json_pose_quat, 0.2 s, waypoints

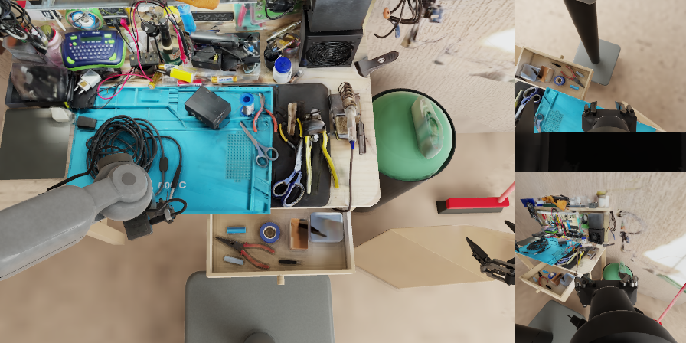R 295 -460 208, 76 30 -58, 37 -93 1, 89. L 341 231 103, -7 0 -100, -33 95 2, 60. Camera 180 7 1074, 28 -1 -96, -3 -100 0
{"right": {"position": [0.295, -0.460, 0.208], "rotation": [0.082, -0.872, -0.168, -0.452], "gripper": 0.089}, "left": {"position": [0.341, 0.231, 0.103], "rotation": [0.036, 0.165, -0.986, -0.005], "gripper": 0.060}}

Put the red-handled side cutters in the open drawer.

{"left": {"position": [0.339, 0.231, 0.103], "rotation": [0.039, 0.166, -0.985, -0.006]}}
